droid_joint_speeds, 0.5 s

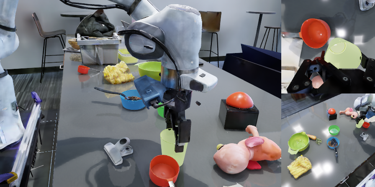R joints -19 23 -18 -111 11 133 -38, 503 -362 64, 0 0 -100, 9 100 0, 75. Camera 265 -880 435, 25 89 -38, 96 -26 1

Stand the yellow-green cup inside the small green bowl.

[0.01, -0.07, -0.01, 0.02, -0.04, -0.08, 0.03, 0.58]
